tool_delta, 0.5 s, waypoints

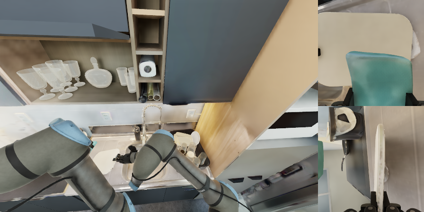R -342 902 406, -91 40 8, 40 92 -3, 10. L -546 805 458, 32 95 -2, -95 32 6, 67. Camera 1157, 2 61 79, 100 -3 0

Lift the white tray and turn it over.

R487534494511498499490 L500500500500500500460
